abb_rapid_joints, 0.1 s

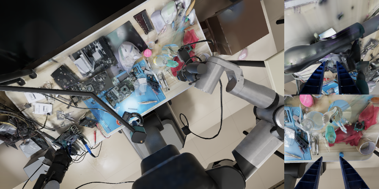R joints -60 -83 62 -103 -90 78 -55, 329 -347 205, -6 -2 -100, 0 -100 2, 39. L joints 14 58 5 -84 85 63 36, 252 446 53, 25 -30 -92, 94 -16 30, 26. Camera 582 -104 1003, -30 0 -95, -49 -86 15
T_ROB_R: MoveAbsJ [-59.7,-83.1,62.1,-102.6,-90.0,78.4,-55.4], vmax, fine, tool0;
T_ROB_R: g_MoveTo 39.2;
T_ROB_L: MoveAbsJ [13.9,58.3,5.0,-84.2,85.2,62.8,35.9], vmax, fine, tool0;
T_ROB_L: g_MoveTo 25.7;

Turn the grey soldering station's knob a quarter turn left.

T_ROB_R: g_MoveTo 40.3;
T_ROB_L: MoveAbsJ [13.8,58.2,5.0,-84.1,85.1,62.8,35.9], vmax, fine, tool0;
T_ROB_L: g_MoveTo 20.9;
